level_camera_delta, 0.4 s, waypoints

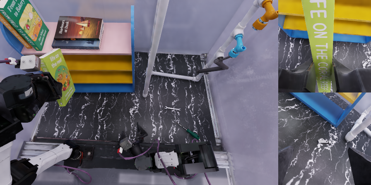R -31 769 155, -42 1 91, 81 -45 38, 96. L -304 480 264, -5 44 90, 99 -7 9, 22. Camera 903, 2 90 44, 100 -2 0

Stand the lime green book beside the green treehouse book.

R498497500500499503501 L461415506532501502478
